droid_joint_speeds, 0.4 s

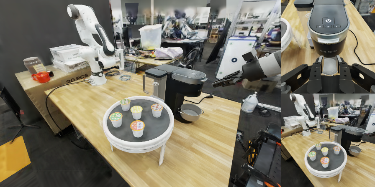R joints -214 -116 153 -170 -61 -27, 431 16 288, 76 7 -64, 9 -100 0, 27. Camera 278 600 533, 68 -53 -51, -63 -78 -4

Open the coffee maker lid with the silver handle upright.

[0.01, 0.02, 0.00, -0.03, -0.01, 0.01, 0.72]
